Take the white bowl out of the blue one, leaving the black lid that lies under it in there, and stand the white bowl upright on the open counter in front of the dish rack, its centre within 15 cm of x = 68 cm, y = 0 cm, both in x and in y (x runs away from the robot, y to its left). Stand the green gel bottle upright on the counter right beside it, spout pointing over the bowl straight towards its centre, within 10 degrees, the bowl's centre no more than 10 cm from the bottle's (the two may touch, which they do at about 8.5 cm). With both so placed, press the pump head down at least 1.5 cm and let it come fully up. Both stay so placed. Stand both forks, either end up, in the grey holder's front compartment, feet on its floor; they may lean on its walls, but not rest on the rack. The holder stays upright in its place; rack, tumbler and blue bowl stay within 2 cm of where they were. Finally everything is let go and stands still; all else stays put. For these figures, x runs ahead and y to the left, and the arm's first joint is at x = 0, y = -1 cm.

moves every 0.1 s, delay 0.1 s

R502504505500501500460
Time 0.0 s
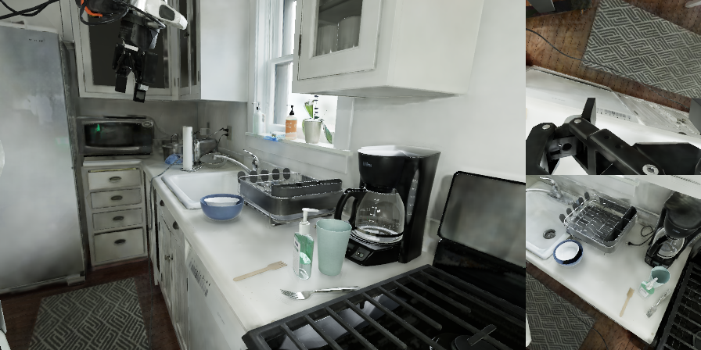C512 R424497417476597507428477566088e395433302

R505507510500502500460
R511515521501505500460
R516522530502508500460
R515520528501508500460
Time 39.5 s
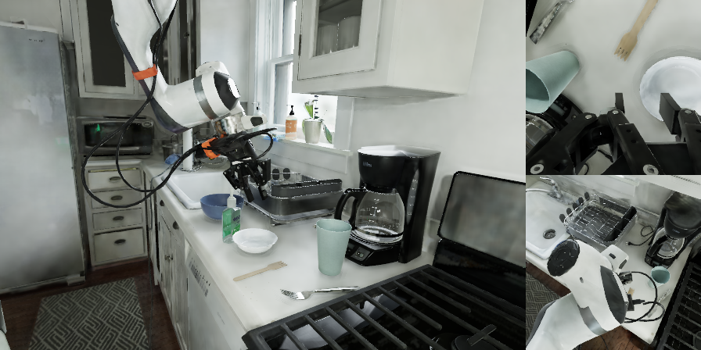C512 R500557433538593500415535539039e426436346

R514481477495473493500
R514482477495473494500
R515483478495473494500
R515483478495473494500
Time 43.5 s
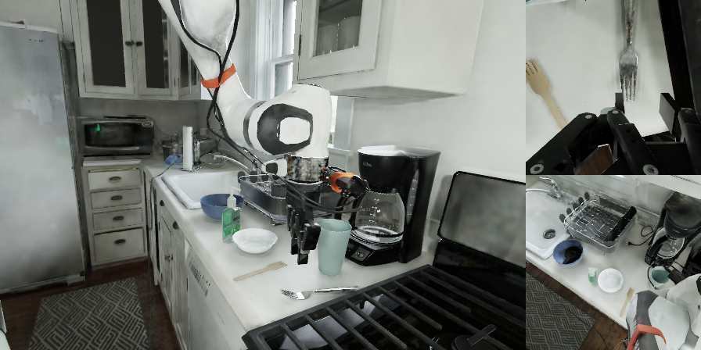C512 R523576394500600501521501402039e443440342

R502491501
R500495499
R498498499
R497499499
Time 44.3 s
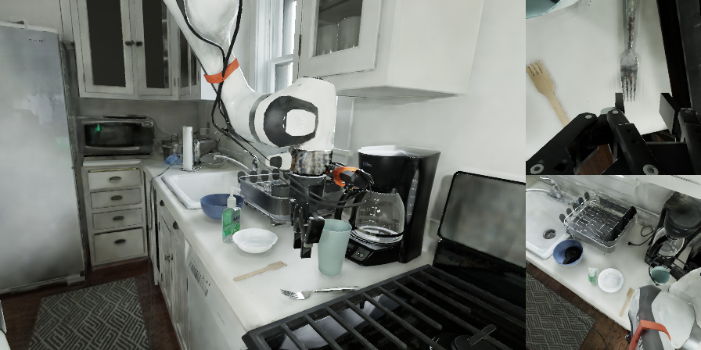C512 R524574394499600500521500402039e443440341

R498499499
R498499499
R498499499
R498500499
R498500499
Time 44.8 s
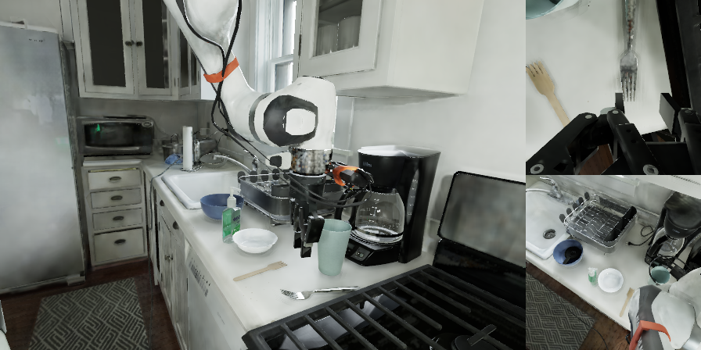C512 R524573394499600500521500402039e442440341

hold
hold
hold
hold
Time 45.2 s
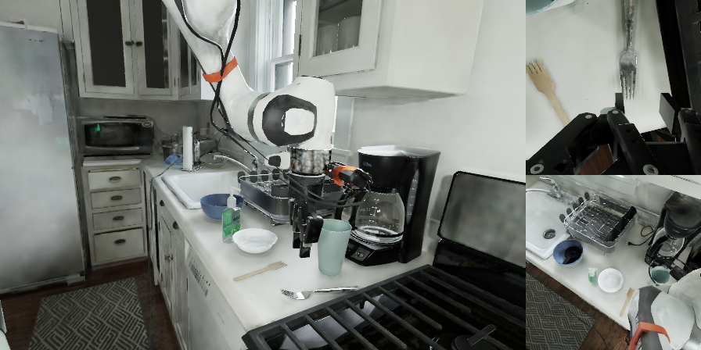C512 R523573394499600500521500402039e442440341

hold
R496512500
R491523499500499499500
R488537499
R488546501501498499500
R491546502
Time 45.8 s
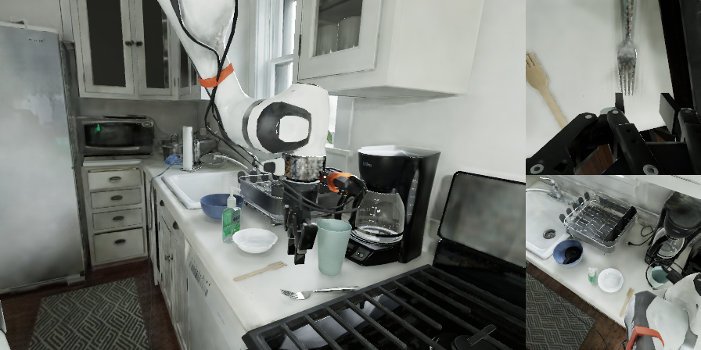C512 R519579392499600499522499402039e443441342

R496545503e529517504
R501540504e530518502
R504535505
R506529504
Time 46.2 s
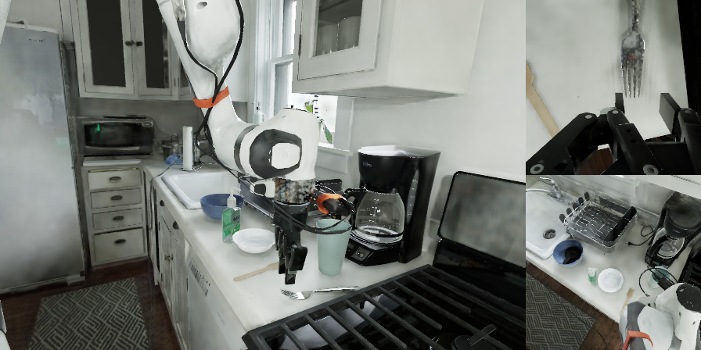C512 R516590392498600498523498403039e448444343

R507525505
R507521506
R508519506e521513496
R508518506e521513495
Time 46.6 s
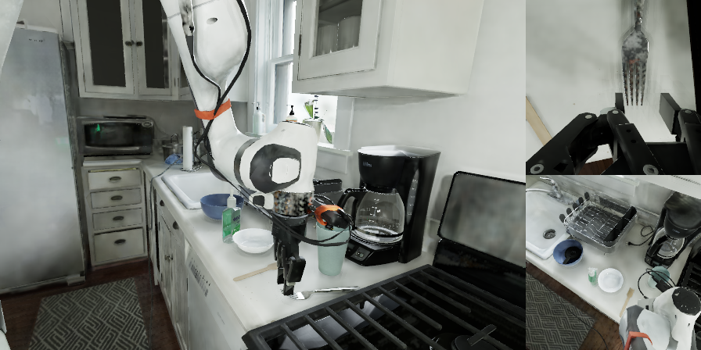C512 R515595392498600498523498403039e452446343

R509518506
R510519506503500499500
R509518507503500499500
R509515508
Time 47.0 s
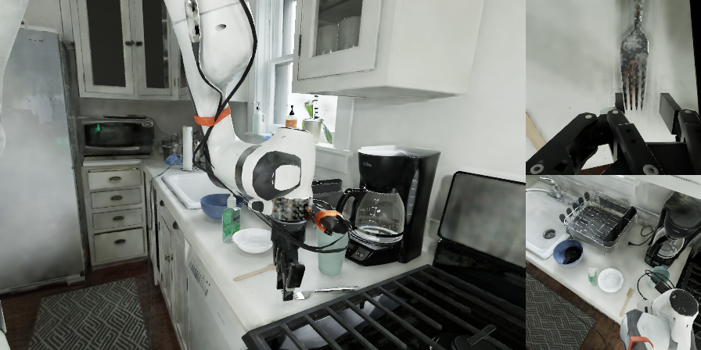C512 R515598391499600498524498403039e454447342

R509512508
R510510508
R510509508
R509508506
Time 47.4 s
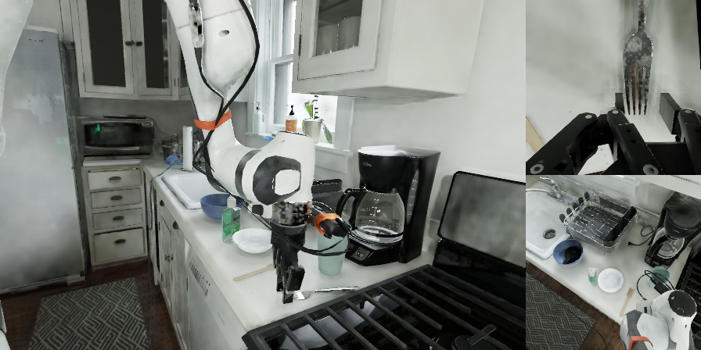C512 R516599392500600499524499403039e456449342

R506506504
R503504502
hold
hold
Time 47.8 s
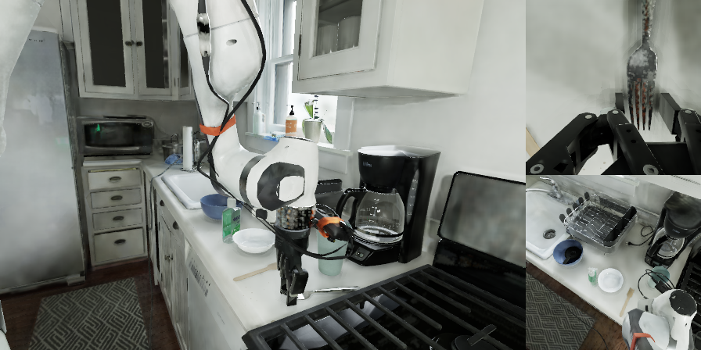C512 R518601393500600500523500403039e458450343

R498499500
R498499499
R499499499
R499499499
R499499499
R499499499
R499499499
R499499499
R499499499500500500460
R499499499500500500460
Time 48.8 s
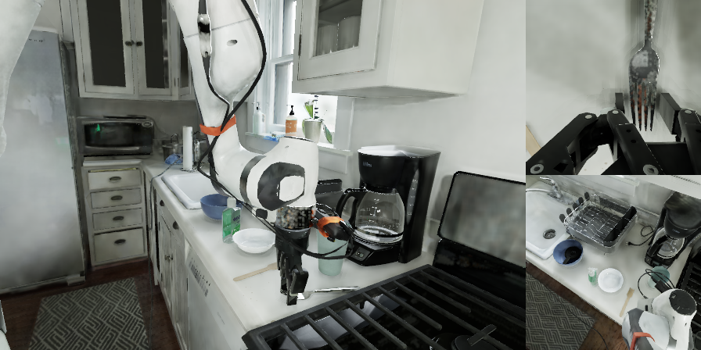C512 R518601393500600500523500403036e458450343

R498499499500500500463
R498500499500500500473
R498500499500500500476
R498500499500500500476
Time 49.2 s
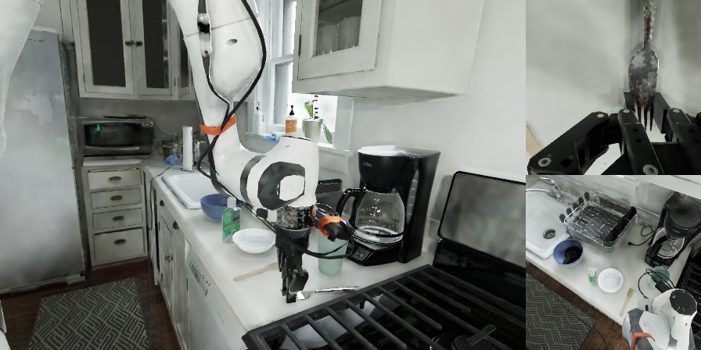C512 R518601393500600501523501403023e458450342

R498500499500500500476
R498500499
R498500499
R498500499
R498500499
R499485499500501500490
R500470499501503500490
R504452503503510499490
R507439505505518498490
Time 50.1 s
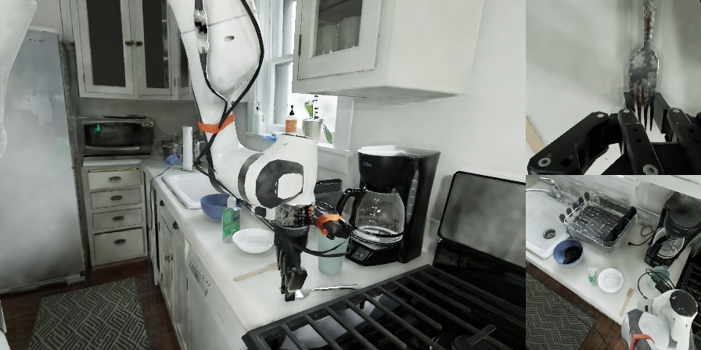C512 R518597394501600502521502402023e455448341

R508435513507523497490
R506437521507525497490
R504443530508526497490
R503448536508526498490
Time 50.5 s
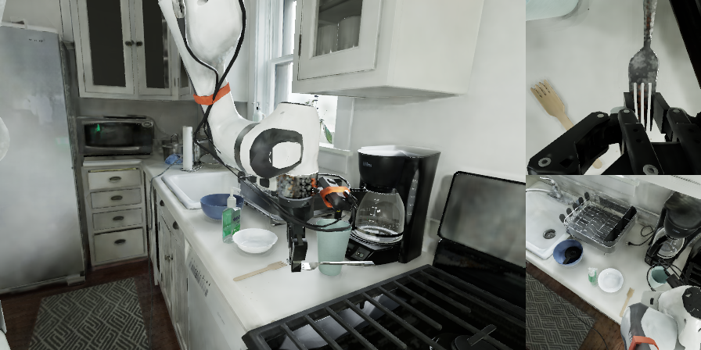C512 R522580399507599510498510401023e446442339

R504450540508526498490
R506451544509527498490
R509450547509527497490
R511450548510527497490
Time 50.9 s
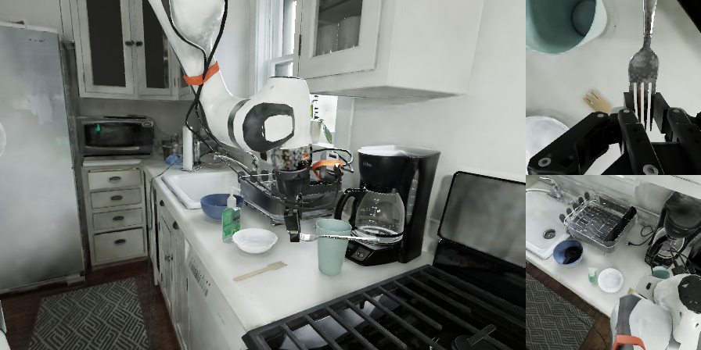C512 R522568411514598515473518406023e439438340

R513450548510527497490
R515450547510527496490
R517450547509527496490
R518450546509526496490
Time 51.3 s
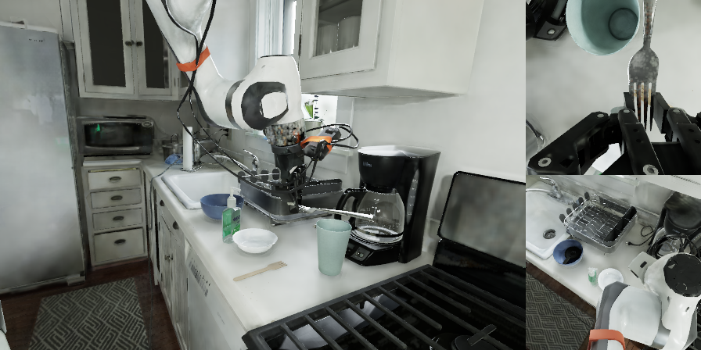C512 R524555424523595520450529419023e435437341

R518451546509526496490
R517451545508527496490
R517452545508527496490
R517453545508527497490
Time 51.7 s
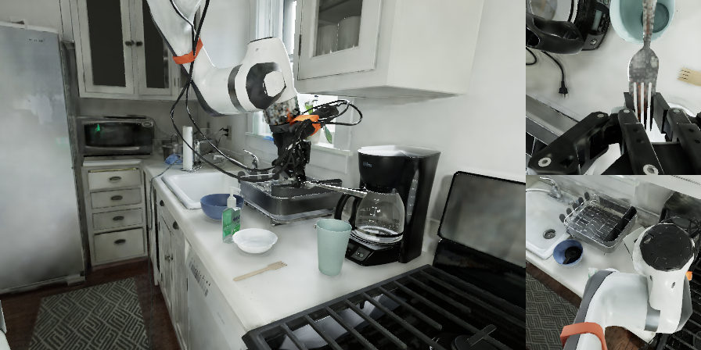C512 R527542437533592522432540438023e433437343

R517457544509526498490
R518462544510526499490
R519469543512525499490
R520474543513525500490
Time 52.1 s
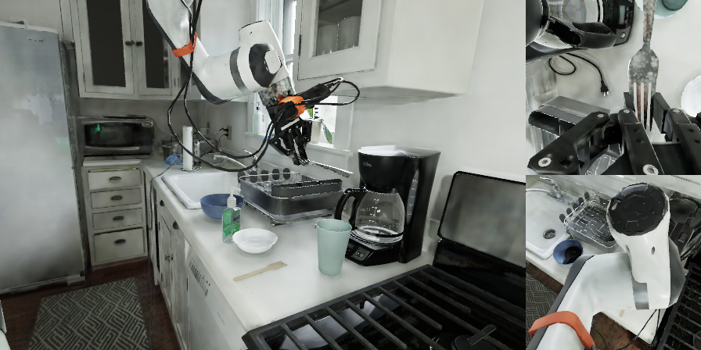C512 R528530449541588524421547462023e433437346

R520479542514524500490
R520481542515523500490
R520483542516522500490
R519484543518522500490
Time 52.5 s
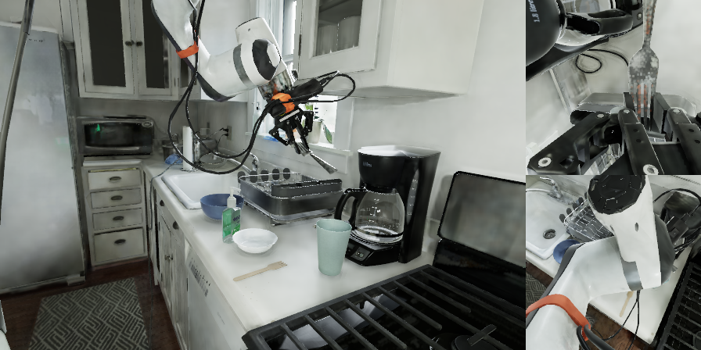C512 R531525458546584527414550489023e434439350

R519486543519521500490
R519488543520520500490
R519489542520520500490
R519490542520519499490
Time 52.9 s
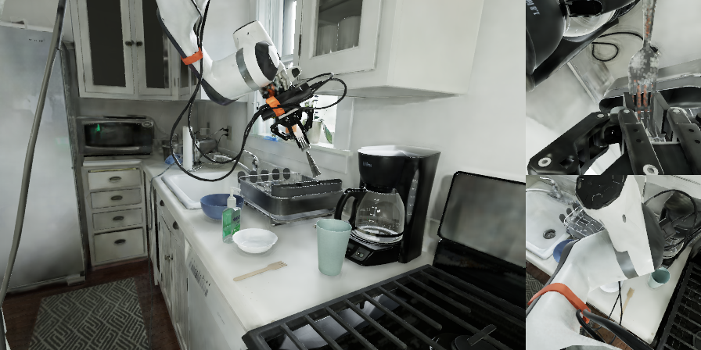C512 R533522468551579533414548517023e436442354

R519491541521519499490
R518491541521519499490
R517492541521518499490
R517492541521518499490
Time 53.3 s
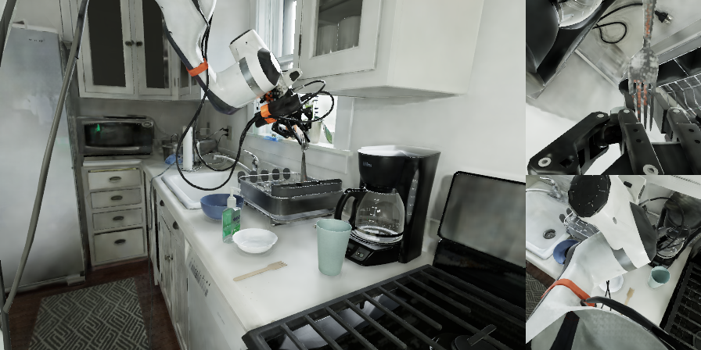C512 R535521477557572538420541543023e437445360

R517492541522518498490
R517491542522518498490
R517491542522518498490
R517490543521518498490
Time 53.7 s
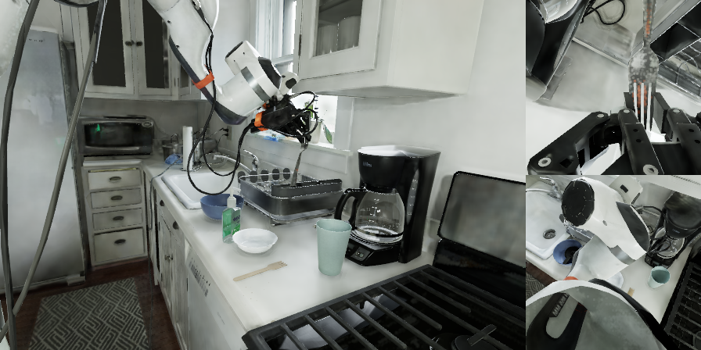C512 R537521485564565541430528565023e436449367

R517489543521517497490
R516489541519516496490
R514489536515512496490
R512489533513510496490
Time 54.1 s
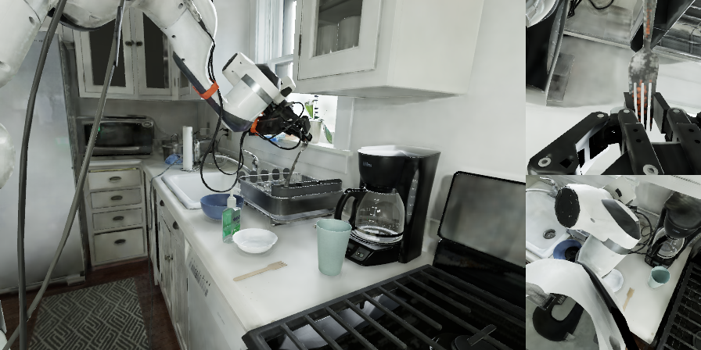C512 R539521492570558541442513581023e434454374

R511488530511508495490
R511487527510508495490
R510488525509507495490
R509488524508506495490
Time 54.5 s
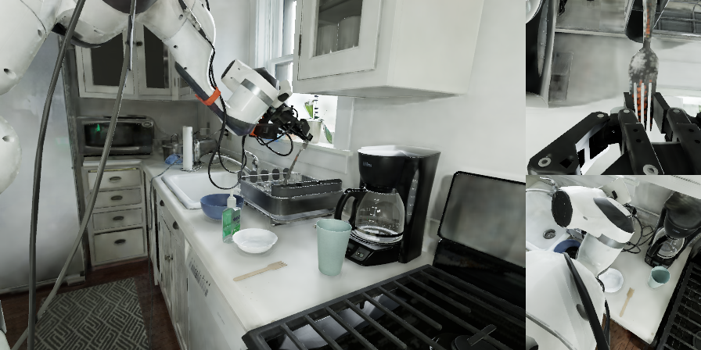C512 R540521497574554541449504586023e433458379

R508488523507506495490
R508488523507506495490
R507488520505505495490
R506488517503503495490
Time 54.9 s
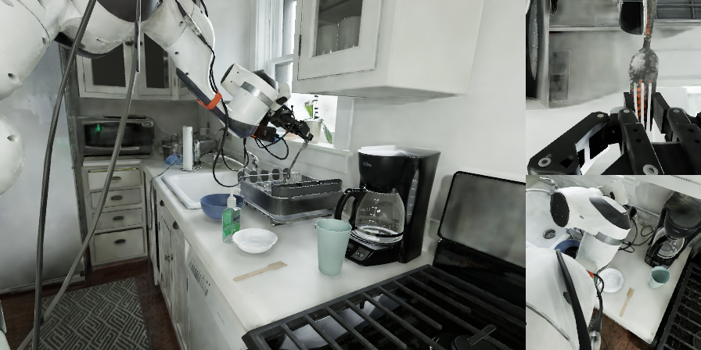C512 R541521500576551541454497589023e432461382

R505489514501502495490
R505488512500502495490
R505488511500502495490
R504489511500502495490
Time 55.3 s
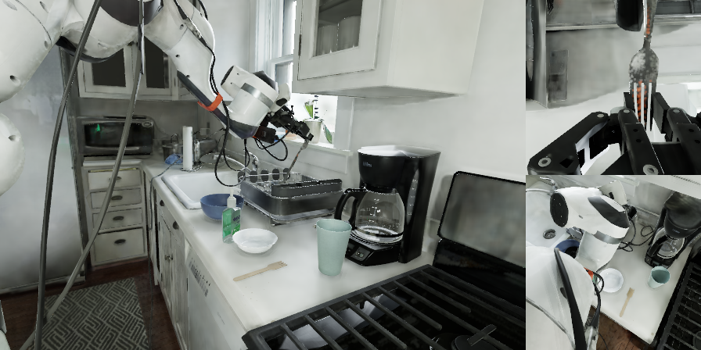C512 R542520501576550541455496589023e432463383

R503490510500501496490
R502492509500500497490
R502494505
R502496502
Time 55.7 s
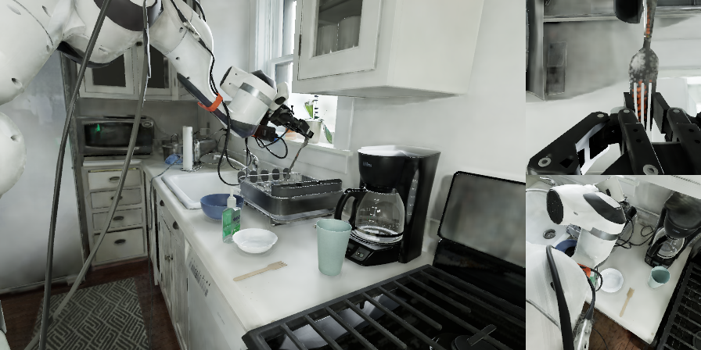C512 R542518504578547540455498589023e432464384

R501499499
hold
R500501498
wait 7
R498501499
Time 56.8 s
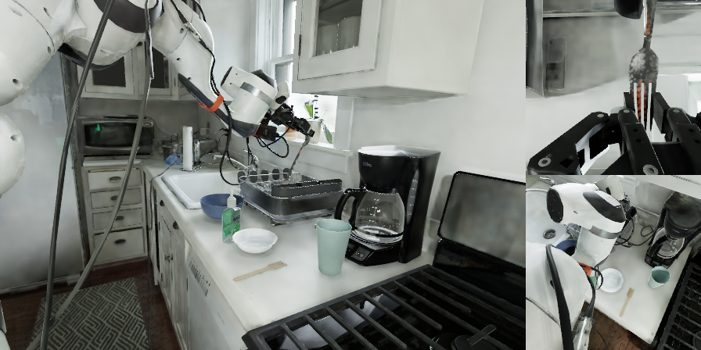C512 R543518503579547540456499590023e432465385

R498501499
R498501499
R498500500
R495512499
R492524498
R490537497
R489543497
R491538498
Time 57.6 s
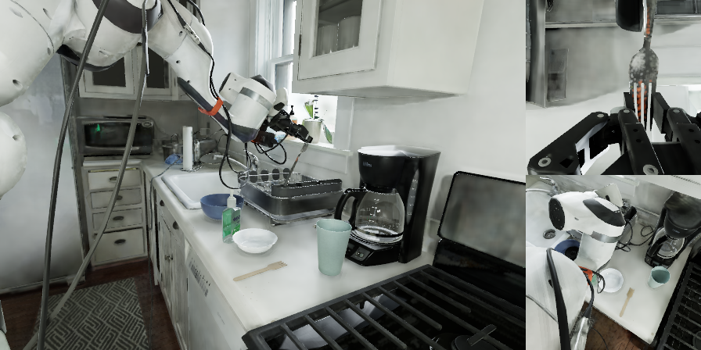C512 R541527502578548539456499590023e431466386

R493533500
R495526501
R496521502
R497515503
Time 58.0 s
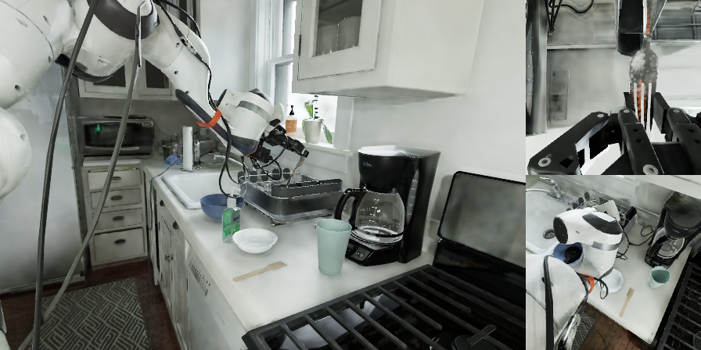C512 R539537501578549539456499590023e428469389

R498512503
R498509503
R498508503
R498507503
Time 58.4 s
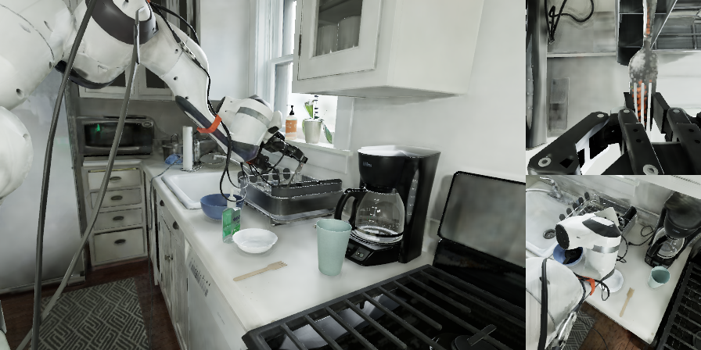C512 R538541501578549539456499590023e427471391

R498507503
R498507503
R498507503
R499504503
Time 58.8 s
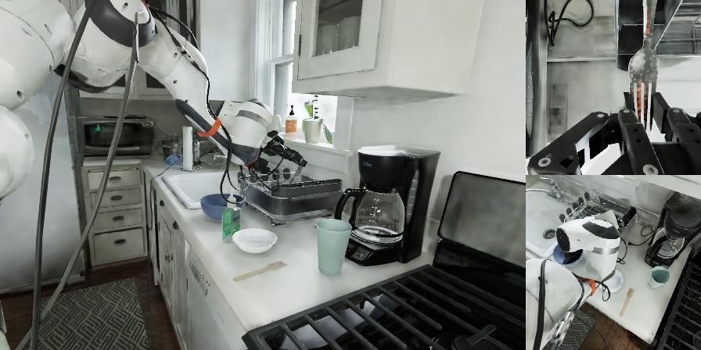C512 R538544501578548539456498590023e426473392

R499501503
R500498503
R500497503
R499498504
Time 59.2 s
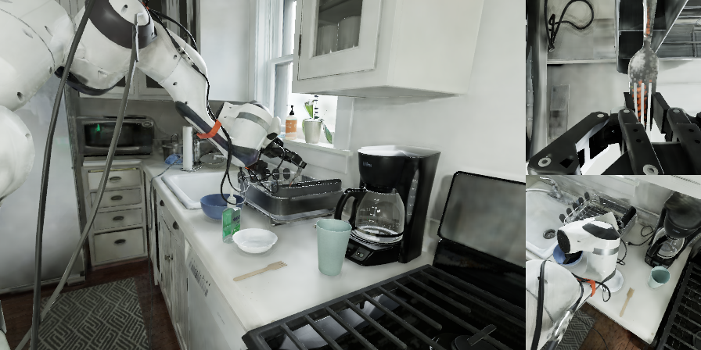C512 R538545501578548539456498590023e426473392

R499498504
R499498503
R500499503
R500499502
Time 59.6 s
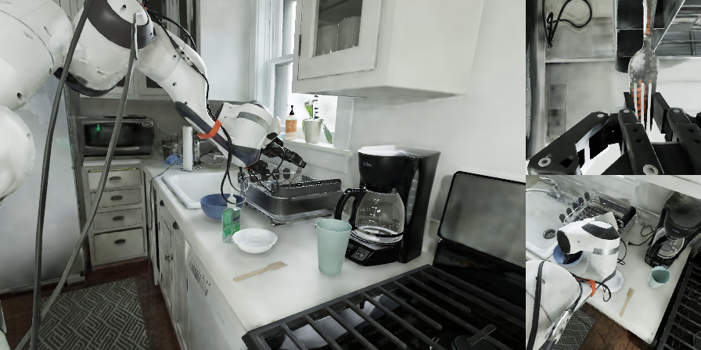C512 R537545501578548540455498589023e426474392

hold
hold
hold
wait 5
R501500501500500500514
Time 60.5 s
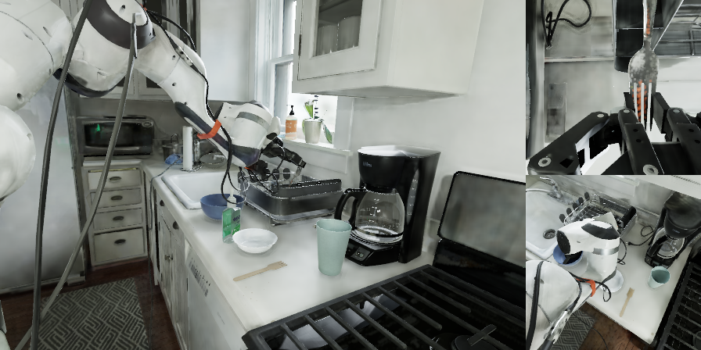C512 R537545501578547540455498589023e425474393

R501500501500500500513
R501500500500500500513
R501501500500501500506
hold
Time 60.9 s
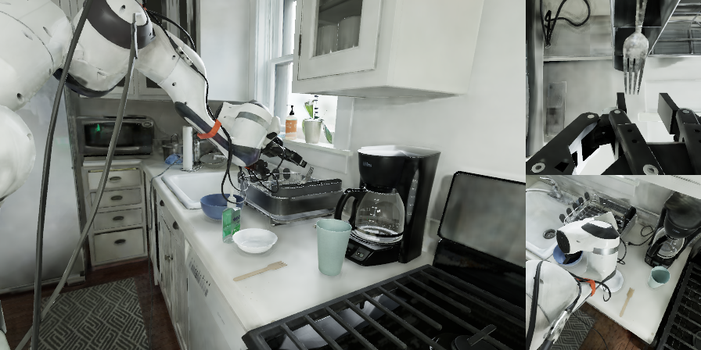C512 R537544502578547540455498589036e425474393

hold
hold
hold
hold
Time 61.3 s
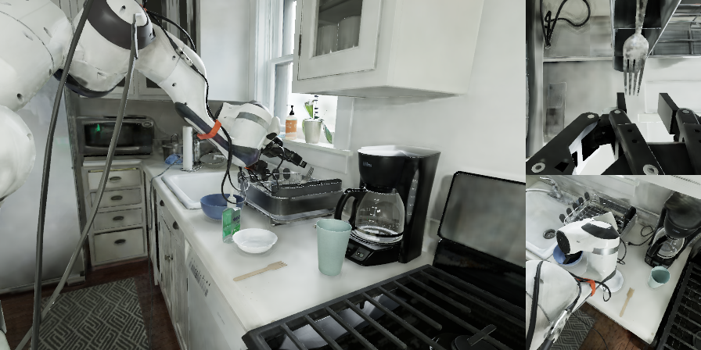C512 R537544502578547540455498589036e426473392

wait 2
R495488497498500503500
R490477495497500506500
R481466485493499511513
R473457474489498516513
R470474461488496518510
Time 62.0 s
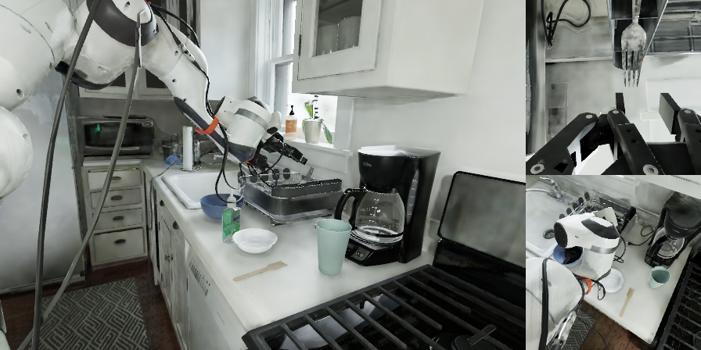C512 R537538501576553537458497591048e428468388

R467495451487494518500
R467516447487494517500
R467530446487494517500
R467534447488494516500
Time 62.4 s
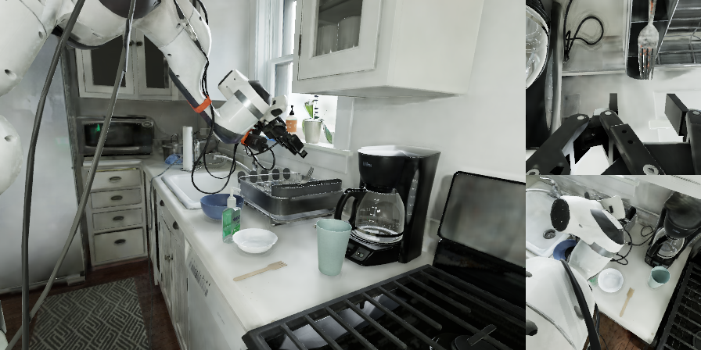C512 R533537490566568533457498590050e433457378

R468531448488494516500
R469528447488494515500
R469526447489494515500
R469524448489493515500
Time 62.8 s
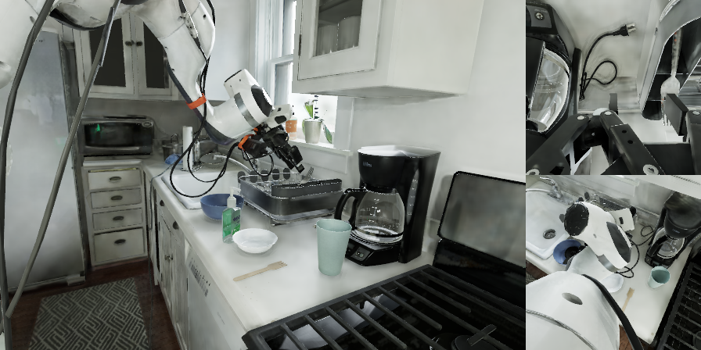C512 R530547478554579528455499589050e435453372

R468524447489493515500
R469523447489493515500
R469522447489493514500
R469521447489493514500
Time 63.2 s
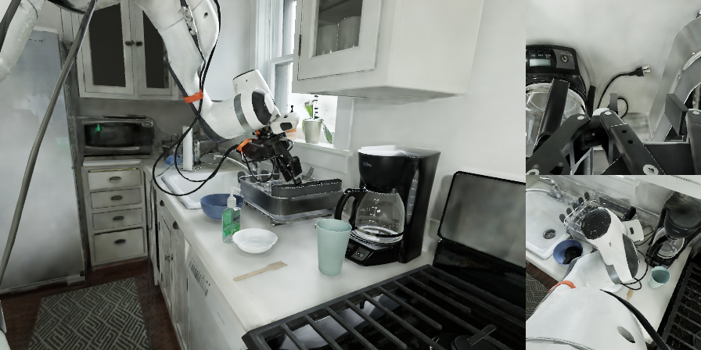C512 R526555466541588522453500588050e438449366

R469520446490493514500
R469519447490494514500
R469518446490494514500
R469518446490493514500
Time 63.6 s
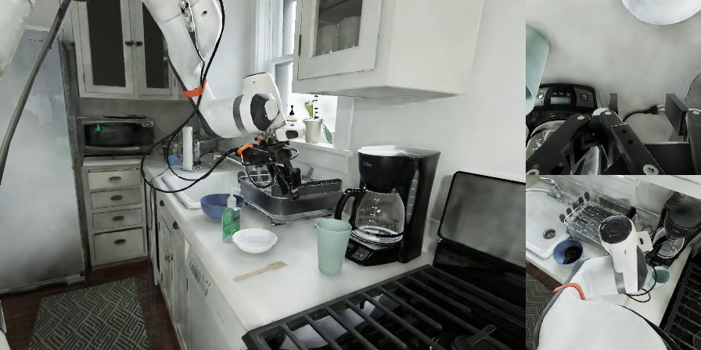C512 R522563452528595515451500587050e440447361

R469517447491493514500
R470516448491493514500
R472514452492494513500
R473511457493494511500
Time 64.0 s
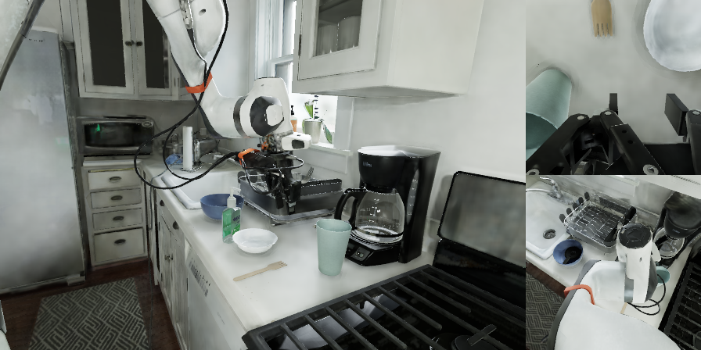C512 R518569439515599508449500586050e441446358

R475508464494494509500
R477505470495495507500
R478502474496495507500
R479501477496495506500
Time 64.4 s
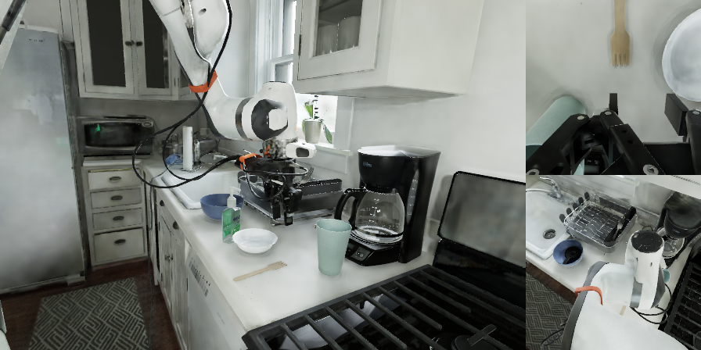C512 R515573432507600504447501585050e442445356

R480500479497496505500
R481500481497496505500
R481500481497496504500
R482499481498496504500
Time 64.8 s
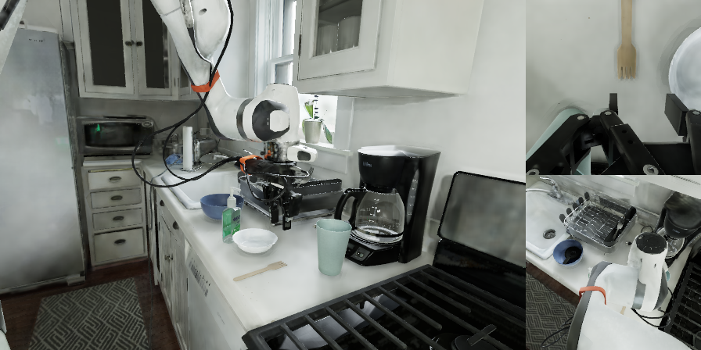C512 R514574429504600502447501584050e442445356

R482500481498496504500
R483498483498496504500
R483497486498496503500
R484496489499496502500
